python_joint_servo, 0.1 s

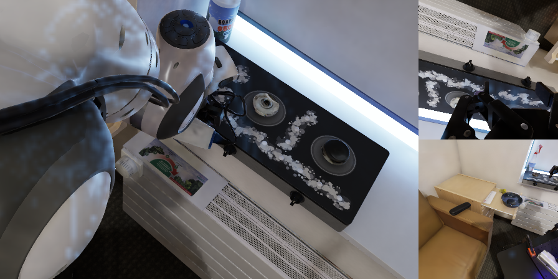R joints -41 17 7 -129 -3 164 -10, 514 -349 188, 27 -16 -95, 43 90 -3, 82. Camera -3 -211 885, 54 -21 -82, -10 -98 18
arm.servo_j([-0.720, 0.288, 0.118, -2.260, -0.044, 2.867, -0.168])
arm.gripper.move(0.082)

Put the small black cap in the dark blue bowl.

arm.servo_j([-0.772, 0.344, 0.123, -2.173, -0.004, 2.822, -0.219])
